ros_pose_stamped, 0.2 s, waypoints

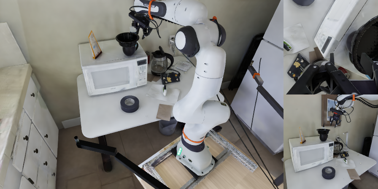R 682 -135 526, 30 7 -95, 91 27 30, 53. Camera -293 542 1059, 60 -42 -68, -58 -82 0
pose: {position: {x: 0.6817, y: -0.1351, z: 0.5261}, orientation: {x: 0.592, y: 0.791, z: 0.117, w: 0.099}}
gripper: {position: 0.0531}

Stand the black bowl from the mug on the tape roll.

pose: {position: {x: 0.7069, y: -0.1390, z: 0.5281}, orientation: {x: 0.599, y: 0.785, z: 0.124, w: 0.097}}
gripper: {position: 0.0525}
